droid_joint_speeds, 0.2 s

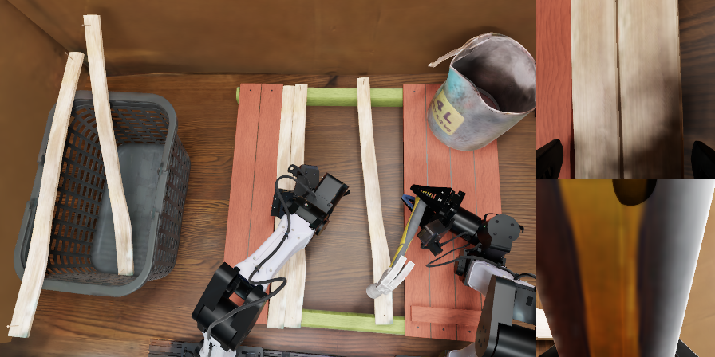R joints -14 108 34 72 -72 -63, 380 -177 170, 53 85 0, 43 -26 87, 36. L joints -33 116 79 -41 -31 -25, 390 92 60, 43 33 -84, -2 -93 -37, 78. Camera 156 7 1128, 26 13 -96, 4 -99 -13

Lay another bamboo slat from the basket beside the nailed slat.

[0.00, 0.00, 0.00, 0.00, 0.00, 0.00, 1.00, -0.03, 0.02, 0.04, -0.04, 0.00, -0.03, 0.23]
